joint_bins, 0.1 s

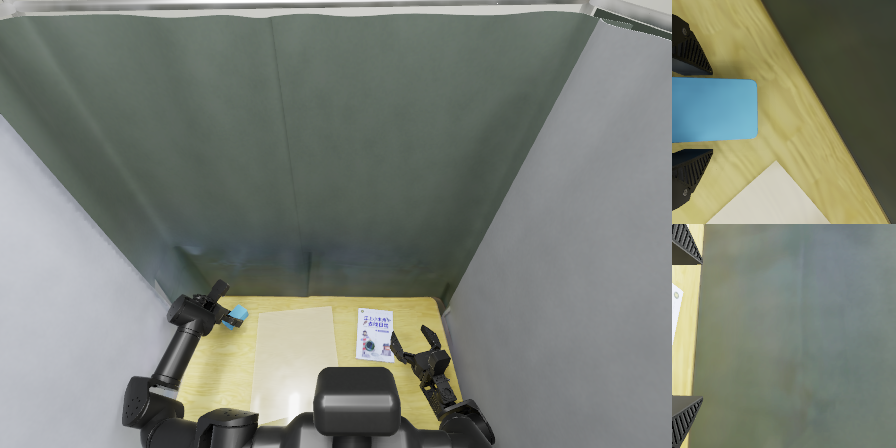R joints 46 -20 -7 -147 -26 16 1, 393 -206 176, 94 28 -20, 26 -96 -13, 108. L joints -27 61 -20 -89 12 61 -57, 491 461 32, 29 -19 -94, -55 -84 0, 67. Camera -64 20 1174, 69 2 -72, 1 -100 -1

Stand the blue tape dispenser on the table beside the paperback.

128 128 128 128 128 128 128 255 127 128 127 128 128 128 127 82
